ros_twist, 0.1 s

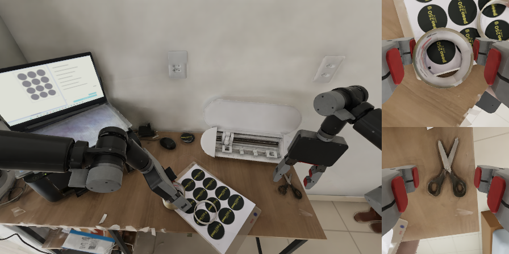R 498 -433 31, 0 1 -100, -27 -96 -1, 106. L 432 37 26, 18 -31 -93, -85 -52 1, 106. Base. Camera 76 0 702, 74 -1 -67, 1 -100 2

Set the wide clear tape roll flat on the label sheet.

right_twist: {linear: {x: 0.000, y: 0.000, z: 0.000}, angular: {x: 0.00, y: 0.00, z: 0.00}}
right_gripper: {position: 0.106}
left_twist: {linear: {x: -0.027, y: 0.054, z: -0.005}, angular: {x: 0.00, y: 0.00, z: 0.00}}
left_gripper: {position: 0.106}
cmd_vel: {linear: {x: 0.000, y: 0.000}, angular: {z: 0.00}}
